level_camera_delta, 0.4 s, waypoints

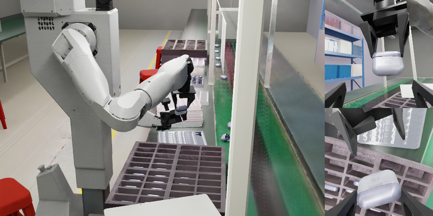R 89 603 1680, -6 97 24, 99 2 14, 55. L 75 663 1750, 35 -58 -74, -89 5 -46, 84. Camera 877, 0 34 94, 100 0 0

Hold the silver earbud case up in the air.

R509489501500499499496 L501499493499499500499
